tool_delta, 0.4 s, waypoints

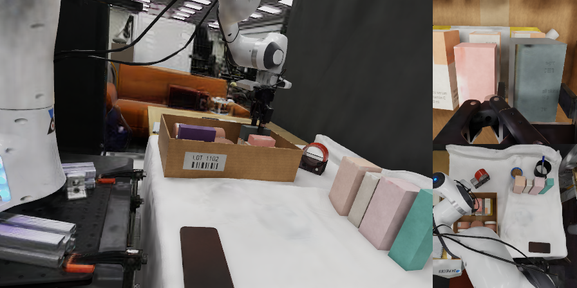R 203 215 961, 0 100 -1, -28 1 96, 62. Camera 347, 6 31 95, 98 -19 0

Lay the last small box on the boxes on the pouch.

R563466451500500500499
